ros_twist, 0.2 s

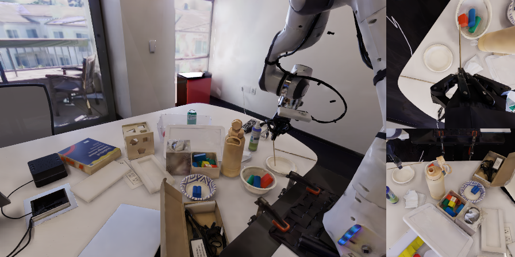R 403 -327 163, 8 12 -99, 74 66 14, 4. Camera 36 535 641, 66 -59 -46, -66 -75 4

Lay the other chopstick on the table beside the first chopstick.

twist: {linear: {x: -0.010, y: -0.083, z: -0.039}, angular: {x: -0.06, y: 0.18, z: 0.69}}
gripper: {position: 0.000}
